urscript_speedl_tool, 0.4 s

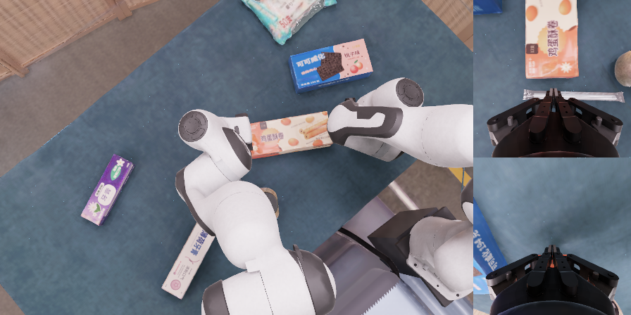R 289 1447 281, -25 97 -4, 16 0 -99, 2. L -4 1446 233, 27 96 4, 15 0 -99, 1. Camera 1482, 0 99 14, 100 0 0

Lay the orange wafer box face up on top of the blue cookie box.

speedl(in_tool([-0.036, 0.001, 0.012, 0.00, 0.00, 0.00]), a=5) # right
rq_move(254) # right
speedl(in_tool([0.035, -0.001, 0.013, 0.00, 0.00, 0.00]), a=5) # left
rq_move(254) # left
